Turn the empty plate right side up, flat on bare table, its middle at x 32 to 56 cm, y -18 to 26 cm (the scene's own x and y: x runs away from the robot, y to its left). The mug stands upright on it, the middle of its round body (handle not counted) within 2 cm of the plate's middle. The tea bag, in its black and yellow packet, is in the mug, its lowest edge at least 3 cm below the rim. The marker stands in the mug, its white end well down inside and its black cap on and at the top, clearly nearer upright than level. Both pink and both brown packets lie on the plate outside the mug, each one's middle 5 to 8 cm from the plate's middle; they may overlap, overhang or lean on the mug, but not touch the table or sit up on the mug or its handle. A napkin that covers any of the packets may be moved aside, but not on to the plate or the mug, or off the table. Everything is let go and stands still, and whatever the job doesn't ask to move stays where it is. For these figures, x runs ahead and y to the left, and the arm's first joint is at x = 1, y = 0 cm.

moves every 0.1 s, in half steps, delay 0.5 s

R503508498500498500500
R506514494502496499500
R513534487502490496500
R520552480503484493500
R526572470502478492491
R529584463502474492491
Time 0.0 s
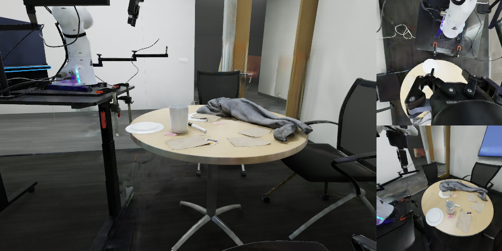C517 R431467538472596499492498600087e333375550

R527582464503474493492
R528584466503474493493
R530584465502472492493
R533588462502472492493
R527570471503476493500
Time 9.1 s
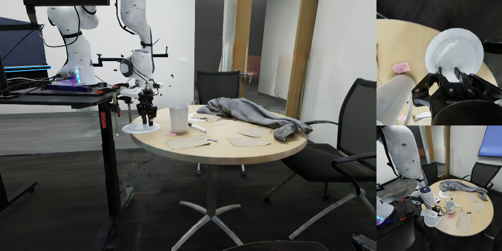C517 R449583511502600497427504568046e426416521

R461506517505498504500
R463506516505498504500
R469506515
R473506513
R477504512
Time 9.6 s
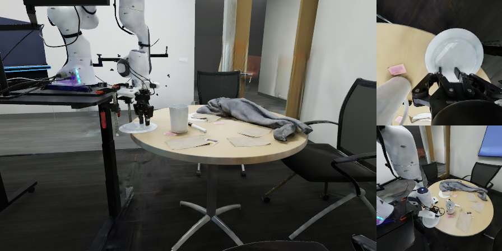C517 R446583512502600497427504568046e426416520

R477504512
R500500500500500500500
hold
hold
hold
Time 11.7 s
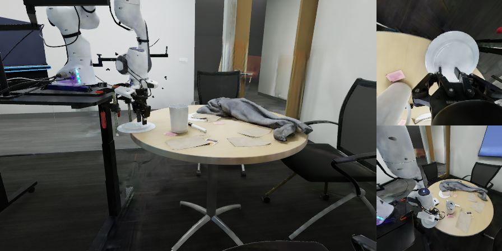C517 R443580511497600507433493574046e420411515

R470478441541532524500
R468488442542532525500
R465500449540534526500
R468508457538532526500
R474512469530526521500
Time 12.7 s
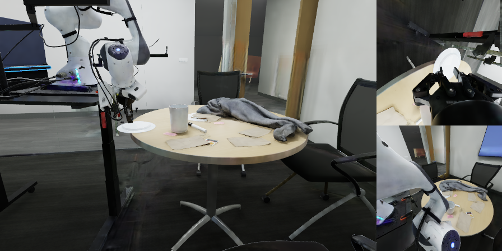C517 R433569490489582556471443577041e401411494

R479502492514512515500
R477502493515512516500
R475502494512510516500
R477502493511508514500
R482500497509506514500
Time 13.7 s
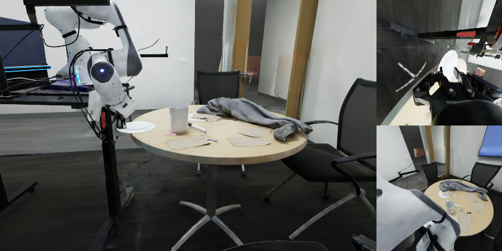C517 R429573486492569572487428568041e399422486

R487494499502502511500
R490496499500500507500
R493498500
R496500500
R496500500
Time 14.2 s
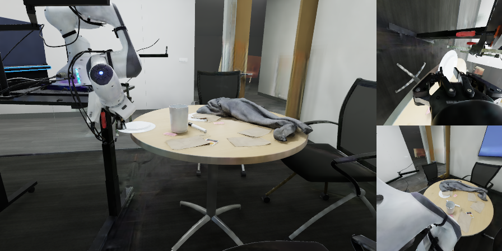C517 R428573486492568573488427567041e399423485

hold
hold
hold
hold
hold
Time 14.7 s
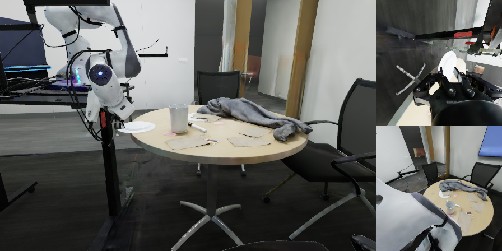C517 R427572486491567574492426566041e399423485

hold
hold
R500504500504500500500
R501510502510500501500
R499526503525500503500
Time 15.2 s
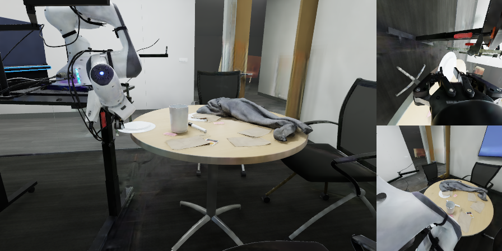C517 R427573486489567573491426567041e399424485

R498544501535500504500
R499564498548502505500
R499580498554504506500
R502582499555504505500
R504580500555504505500
R508566512547504503500
R511552521539504501500
R515536516523502499500
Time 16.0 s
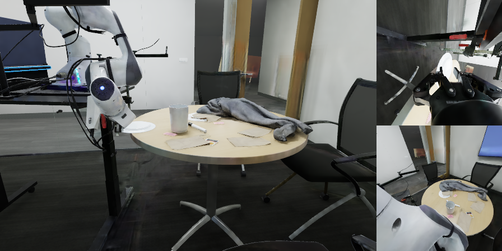C517 R426574487487553584493415553041e399435482

R515522516513502499500
R514510515508502497500
R511502517
R508500521
R506500525
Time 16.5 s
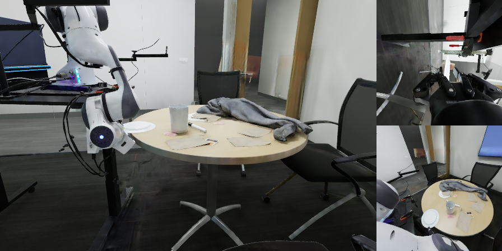C517 R423583491485525596498403525041e397466479

R505500523
R504500526
R504500526
R505500523
R506498517498504497493
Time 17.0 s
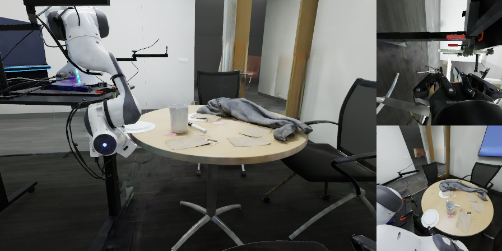C517 R424585493485521597498402521041e396472480

R508496512498504497493
R508496509498504497494
R508496509
R508498509
R508498509
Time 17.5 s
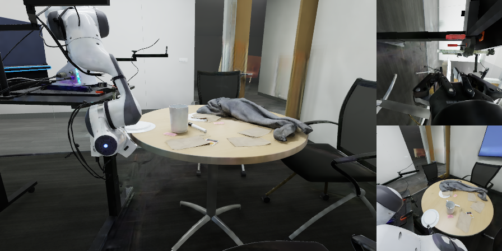C517 R424585496485519597499402520040e396472480

R506496506
R504498502
hold
hold
R502502499501502497492
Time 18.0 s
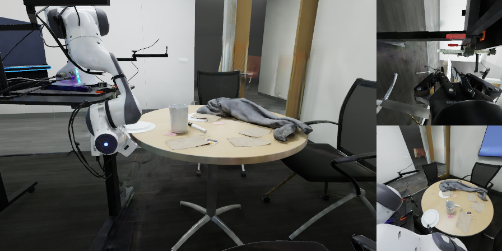C517 R424585496485521597499402521033e397470480

R503502501501500497492
R503502501501500497494
hold
hold
hold
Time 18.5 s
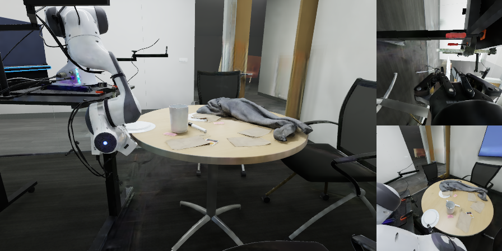C517 R424584497487521597498402521032e396469479

hold
hold
hold
hold
R500502500498498501474
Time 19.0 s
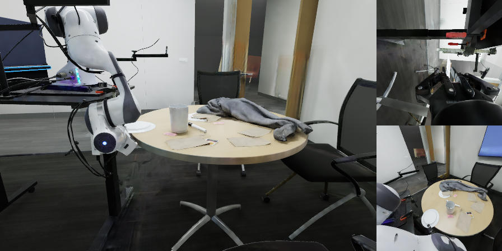C517 R425584497487521597497402520025e396469479

R500502500498498501474
R500502500498498501477
R500502500500498500487
R499502498498500501490
R499504498498500501490
R499504498498500501490
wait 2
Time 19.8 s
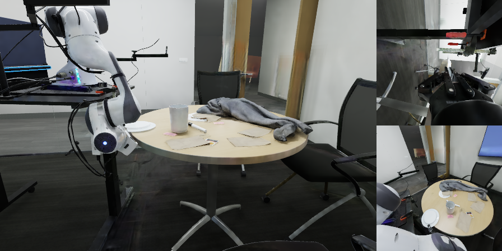C517 R425584497487520597497402520009e396468479

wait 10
R501500497
R502496499
R506484498
R511474498498500504490
R517454501495502508490
R525434503494506513490
R533412507491510520491
R538394511490512525491
R540384522485514533492
R541378531482516540493
R541378545480518543494
R541382557478520547495
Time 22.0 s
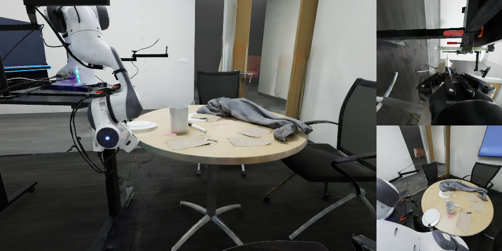C517 R428579496487523596501403523007e398461480

R537392569477520550496
R535400577478522552497
R531406587480522551497
R530410592480522551497
R530414592480522551497
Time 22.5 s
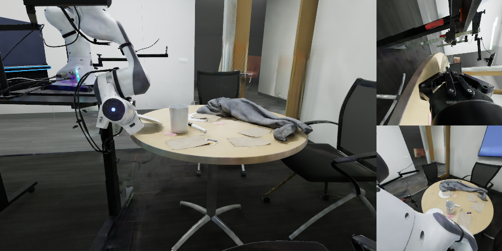C517 R438563499491532594524409533003e403440483

R530416592480522551497
R528422589480520551497
R525426584480520551496
R523438578479522549497
R522446572479522549497
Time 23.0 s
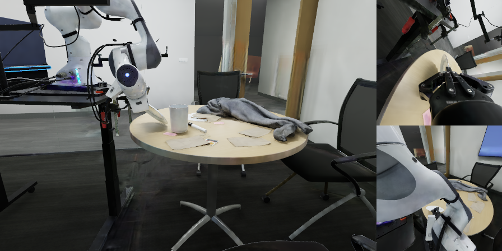C517 R447552509492544589552425541003e408420493

R518458566482522550496
R516468563482522550497
R514476560482524550497
R515482557480524551497
R515484557480524551497
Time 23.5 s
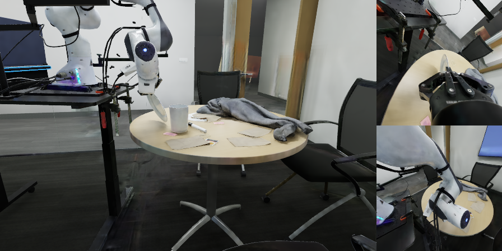C517 R456543522488555583576452543003e411406507

R514484555480522551497
R514486555480522551497
R514486552480520551497
R514490548479520553497
R515494543479518553497
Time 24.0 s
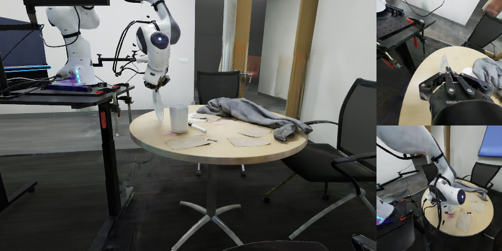C517 R462542532481564575593486535003e414401518

R513502539479518553497
R512512537480518555497
R509524537482518557497
R507534533483518558497
R506542532483516558497
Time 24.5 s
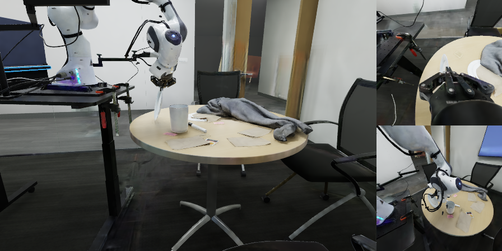C517 R466542540475568569597515521003e418401526

R505548530483516558497
R507550529483516558497
R505550527483518558497
R507550526483518558497
R507548526483518558497
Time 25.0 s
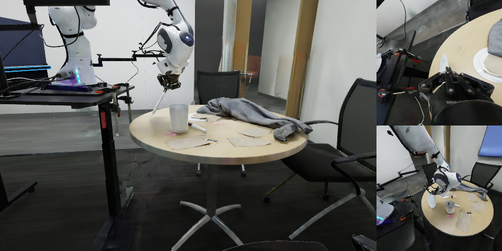C517 R471546547464569562589546500003e424407532

R506550525484516557497
R505552523483514556497
R503550519486512552497
R501550516487510546497
R499542510491508539497
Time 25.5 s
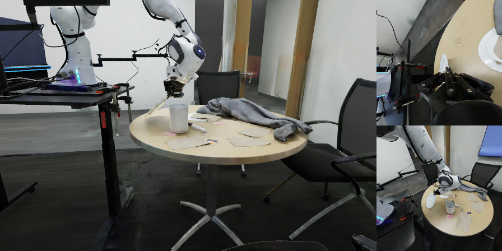C517 R474556552452565559570569481003e433420536

R497534507494506532497
R492520503499502524497
R491512501501500521497
R493508500502498515514
R492508498503498512513
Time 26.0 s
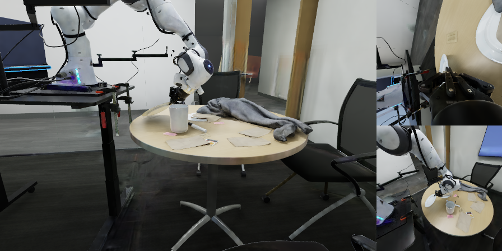C517 R476566556443559558549580465003e438434539

R492518495505498511517
R493524493505498511507
R495530492505498511507
R496534490506498510500
R504524483508498512500
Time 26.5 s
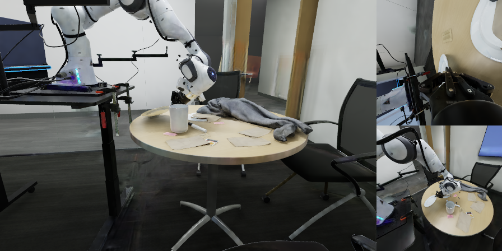C517 R477570555441557557542582462008e440442539

R511514476508498512500
R509504477508498512500
R510496479508498512500
R507492481508498512500
R506490484506498510500
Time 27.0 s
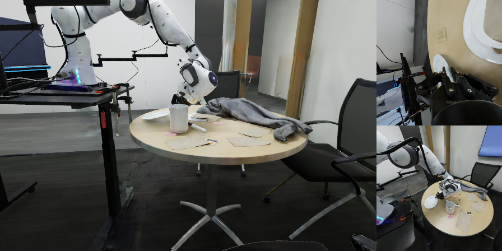C517 R478577554441558556543582461023e440449538

R504490483506498510500
R502488485506500510500
R495488489506500510500
R494490487508500512500
R494488487508498512500
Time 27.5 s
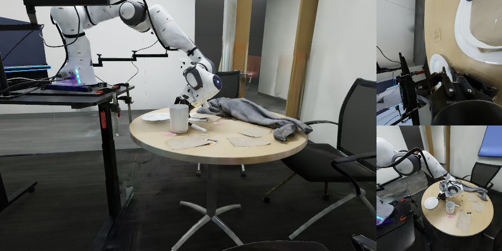C517 R483579550441557557543582462023e440457536

R491490489505498511500
R490492492505500511500
R485490495505500511500
R482490497506500510500
R482488497506500510500
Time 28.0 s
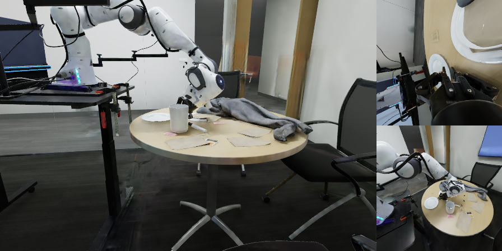C517 R485578548441557557543582462023e439460534

R481488496506500510500
R485490498506500510500
R489492502506500506500
R495496503
R499498506
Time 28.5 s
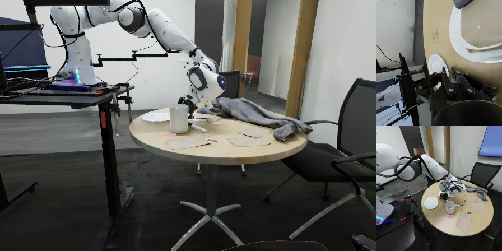C517 R486579547440557556542582462023e439463534

R500498504
R500498504
hold
hold
hold
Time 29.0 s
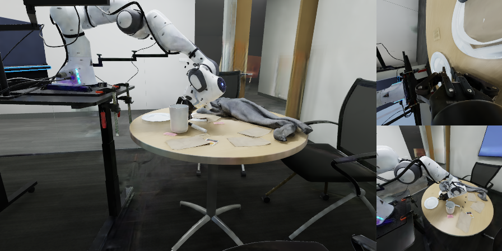C517 R484577546438553558539585464023e438465532

hold
R499496498499498498500
R501492497499494498500
R502482496498488494500
R507472496500482488500
R512456492501474483500
R512444490502468477500
R515434483501460471500
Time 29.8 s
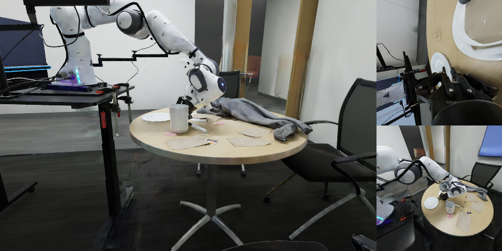C517 R484577547438553558539585464023e438465532

R515430479501456468500
R518432469502452466500
R520436461502452466500
R526448448504452465500
R530458436505452466500
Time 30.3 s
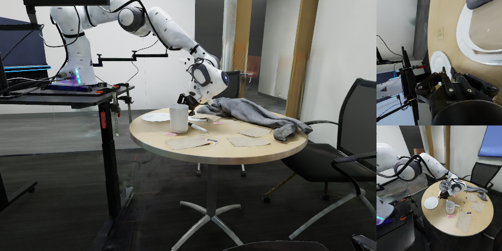C517 R487573546435557550549582470023e439461535

R538470426505452466500
R544478420504452469500
R531486437504464476500
R536490437504464476500
R544490434503462475500
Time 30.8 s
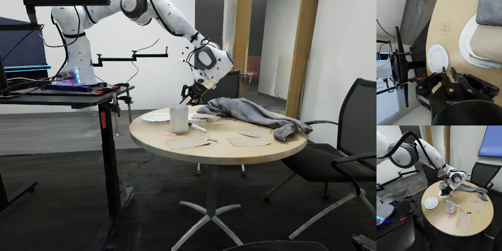C517 R494562540437571531571569487023e440447540

R540490444502466477500
R544488439504464476500
R550486433503462475500
R542488443503468479500
R544488434504466476500
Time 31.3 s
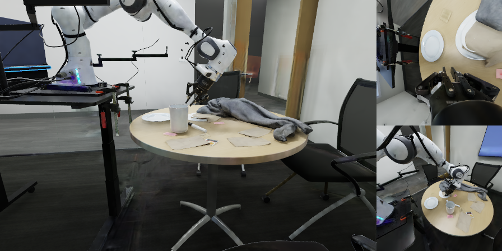C517 R502559528443581517582557506023e440443540

R547490428506462475500
R539492438503466479500
R533496429503466479508
R532500423504462476508
R525502432503466479506
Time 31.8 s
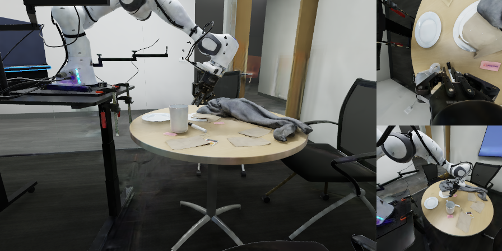C517 R510559517453588507586545523023e440441539

R517508425503466479508
R513512420503464479508
R511510427503466479508
R506514423503466479511
R503516420503464479511
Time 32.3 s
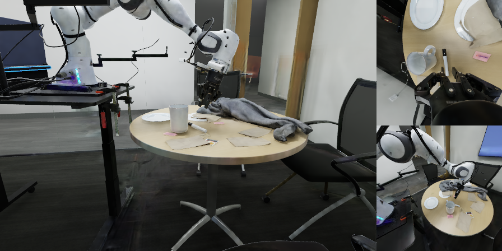C517 R520559504466594498585531543032e439441535

R502516425504466481509
R503520422503464479511
R505522419505462478511
R506524423503464479509
R507532422503464479509
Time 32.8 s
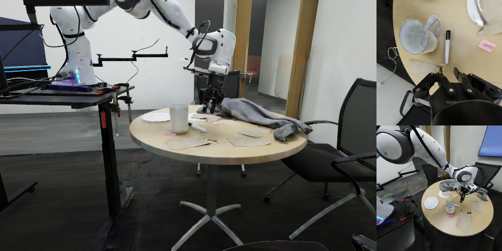C517 R524563490479597493580521557046e438441531

R510538423502464477509
R509540433502468480508
R511542439501472483506
R513538449502476485506
R518534458500478486506
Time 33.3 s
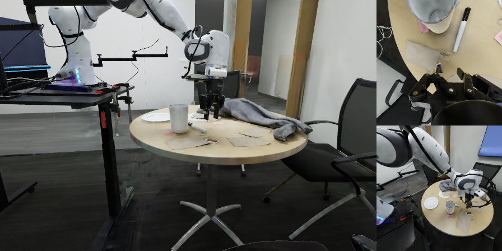C517 R525566474493599491569511572063e436442523

R518528465499482487500
R517526470500486488500
R514524477499488491500
R513524480499488491500
R513522480497490492500
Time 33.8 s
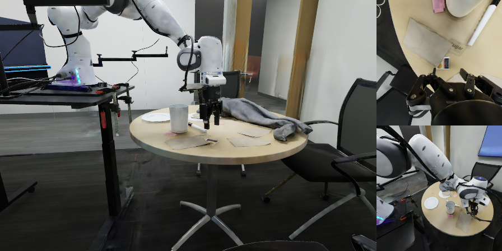C517 R526573463503600493558504582078e433447515

R513520483498490494500
R509520485498492494500
R509522487498492494500
R508518490500494496500
R506514491500494496500
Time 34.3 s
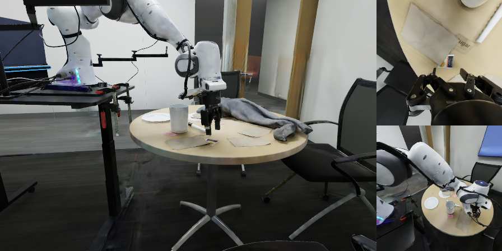C517 R527577459508599493553502585078e432452512

R506508491500494496500
R506504491500494496500
R505504492498496497500
R505504492
R504504495
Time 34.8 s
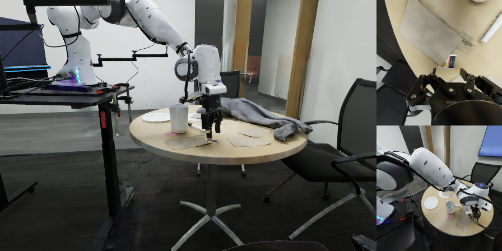C517 R527580458509599493552501586078e431455511

R502504496
hold
hold
hold
hold
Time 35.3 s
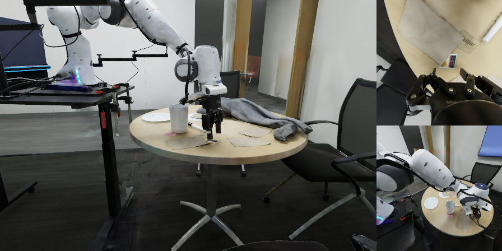C517 R528580457510599493551501586078e431457511

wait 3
R500506500
R502510499
R503514498500498500500
R503518498
R503522498501498497500
R502520496
R502520496
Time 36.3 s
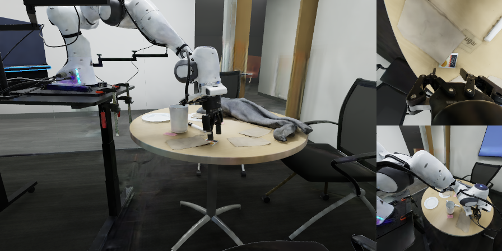C517 R528581457511599493550501587078e431458511

R504520495
R505518497
R504518500
R504518500
R503518501
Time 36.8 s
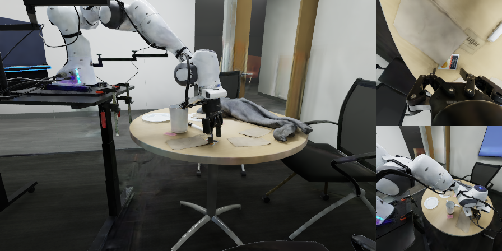C517 R528584457512599493549500587078e431461511

R503516501
R503516501
R500518500
R497522502
R500500500500500500500
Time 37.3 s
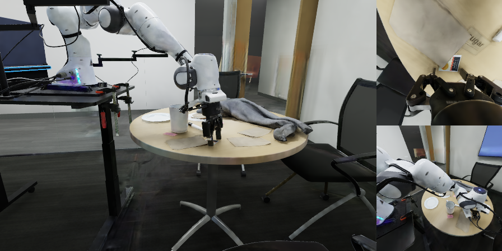C517 R529587456513599493549500587078e430464511

R500500500
hold
hold
R498500501500500500460
R498500501500500500460
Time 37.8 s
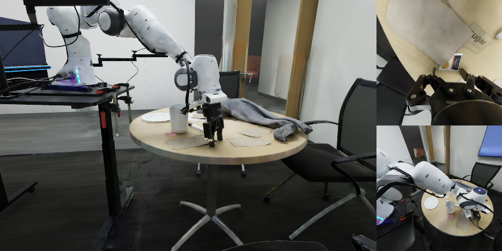C517 R530587455514599492549500587078e430467511

R497502502500500500460
R494508506501500502460
R490506511502500503460e503490501
R489510512502500503460
R487512513502500503466
